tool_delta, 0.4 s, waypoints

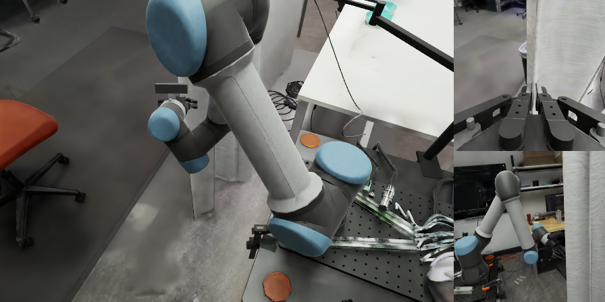R -155 633 728, 1 47 88, 100 0 -1, 5. Camera 734, 0 78 62, 100 0 0

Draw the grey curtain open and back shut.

R503501506500500500495
